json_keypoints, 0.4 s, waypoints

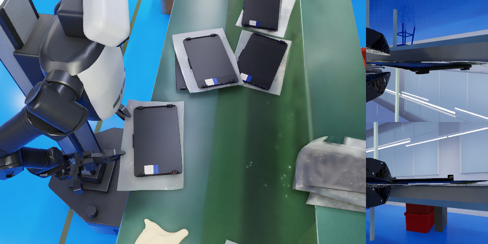R 65 -91 4, 93 38 0, 0 0 -100, 3. L 51 89 4, 84 -54 0, 1 1 100, 30. Camera 404 -660 1242, -7 52 -85, 99 14 0
{"right": {"points": [-46.6, -136.5, 4.0, 64.6, -91.4, 15.2, 64.6, -91.5, -7.8]}, "left": {"points": [-50.7, 153.6, 4.4, 50.7, 89.4, 29.2, 50.4, 88.9, -20.4]}}

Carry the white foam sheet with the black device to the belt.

{"right": {"points": [-47.1, -136.4, 4.1, 64.2, -91.4, 13.8, 64.2, -91.5, -6.2]}, "left": {"points": [-50.0, 154.6, 4.7, 51.4, 90.3, 14.1, 51.3, 90.3, -5.9]}}
